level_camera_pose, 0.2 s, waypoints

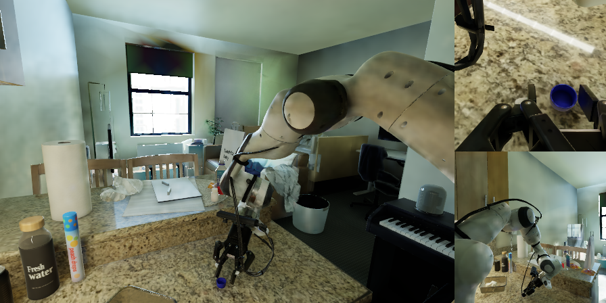R 6 510 592, -36 64 -68, -87 3 49, 51. Camera 539, 1 19 98, 100 -3 0
R502628398464564432413503549051

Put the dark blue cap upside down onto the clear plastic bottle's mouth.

R500631399463564433413501549046
